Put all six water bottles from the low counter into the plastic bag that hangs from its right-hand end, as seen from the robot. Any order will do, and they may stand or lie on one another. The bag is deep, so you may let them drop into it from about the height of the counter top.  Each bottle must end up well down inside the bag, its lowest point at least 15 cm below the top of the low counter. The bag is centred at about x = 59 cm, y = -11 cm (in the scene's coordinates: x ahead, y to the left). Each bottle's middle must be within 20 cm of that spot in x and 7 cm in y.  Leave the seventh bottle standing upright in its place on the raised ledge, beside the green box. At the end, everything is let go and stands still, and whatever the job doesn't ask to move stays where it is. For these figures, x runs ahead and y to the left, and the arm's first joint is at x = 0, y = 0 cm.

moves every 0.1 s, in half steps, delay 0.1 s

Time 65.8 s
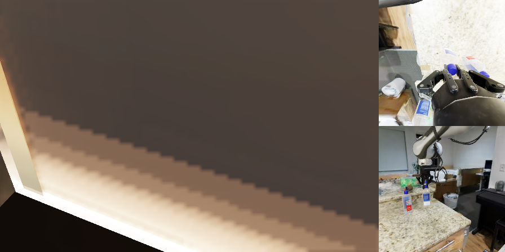C542 R465660493492600506459502409030e582561459

R561500565
R559500563
R558500562495500505490
R555498564495500505490
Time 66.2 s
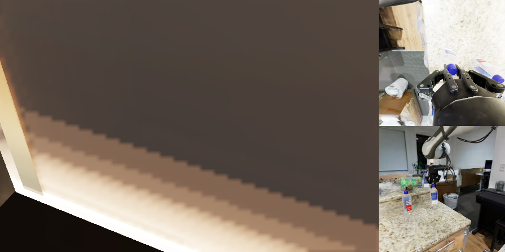C542 R475660505493600506459502409030e587559461

R555498564497500505490
R555496566
R553498563
R551496563497500505490
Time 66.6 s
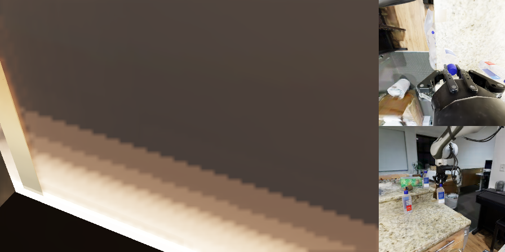C542 R485660516492600506459502409030e592557463

R551496565497500505490
R550496567
R550496567
R548504566
